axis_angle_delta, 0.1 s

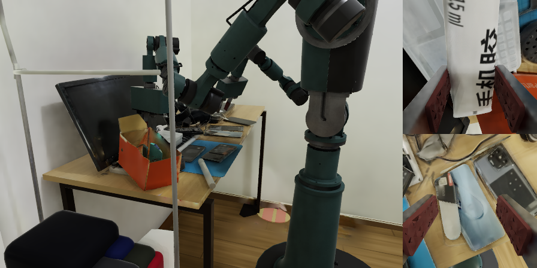R 433 -131 114, 40 -9 -91, -23 -97 0, 48. L 516 258 103, 1 9 -100, -98 18 1, 32. Camera -93 964 381, 48 -83 -30, -87 -50 0

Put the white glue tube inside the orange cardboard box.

right position: 0.0 0.0 0.0; gripper: 4.9
left position: -1.7 -1.6 3.8; rotation: -0.30 -0.27 0.91 3.6; gripper: 2.1
